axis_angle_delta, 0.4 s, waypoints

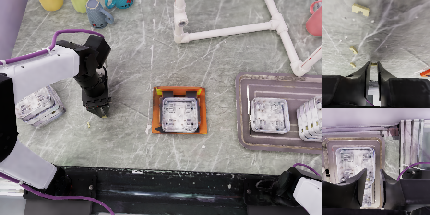R 150 -442 160, -4 -66 -75, -100 5 0, 30. L 225 210 20, -6 0 -100, 18 -98 -1, 16. Camera -2 7 706, 34 3 -94, 3 -100 -2

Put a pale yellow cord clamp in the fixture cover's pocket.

right position: 0.0 0.0 0.0; rotation: 0.37 0.93 -0.02 0.1
left position: -1.5 -14.1 6.2; rotation: -0.08 -0.26 -0.96 5.5; gripper: 0.9
